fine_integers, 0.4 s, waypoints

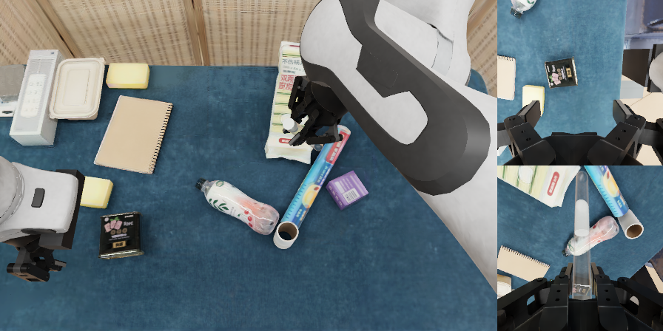R 513 -119 289, -14 40 -90, -92 -40 -4, 19. L 326 247 309, -2 0 -100, -100 0 2, 85. Camera 222 -34 865, 37 0 -93, 1 -100 1
51342,-11857,28913,-23694,15430,5007,1920,32560,24711,30858,22089,-22187,-274,8495

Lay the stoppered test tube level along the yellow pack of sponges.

57680,-12470,24574,-27713,11051,-583,3,32557,24712,30855,22089,-22187,-276,8494
